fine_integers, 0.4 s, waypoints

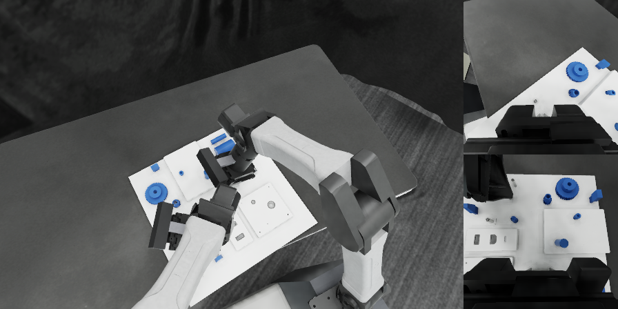R 390 -125 26, -3 47 -88, 99 10 2, 35. L 292 47 24, 35 50 -79, 85 -53 5, 6. Camera 147 0 762, 38 -18 -91, -43 -90 0
38988,-12501,2617,-18439,-20456,-4752,3545,29238,4731,2361,-23834,-13484,-8443,567

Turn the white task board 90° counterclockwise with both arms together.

38712,-11839,2295,-18220,-20164,-4831,5840,28862,5036,2265,-23719,-13254,-8217,3033
